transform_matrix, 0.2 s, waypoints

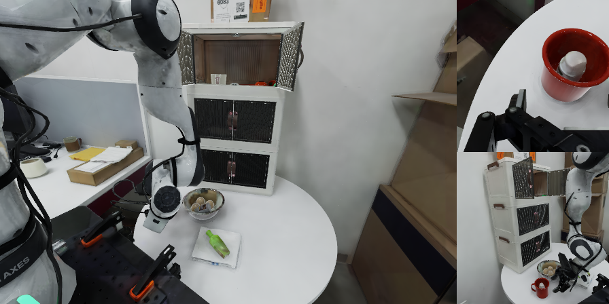R 420 174 86, 39 62 -68, 87 -49 5, 87. Camera 15 -368 625, 80 46 -39, 50 -86 2
matrix: 0.302 0.869 0.391 0.420 0.610 -0.491 0.621 0.174 0.732 0.051 -0.679 0.086; gripper: 0.087

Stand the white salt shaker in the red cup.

matrix: 0.316 0.824 0.470 0.431 0.516 -0.565 0.644 0.172 0.796 0.039 -0.604 0.065
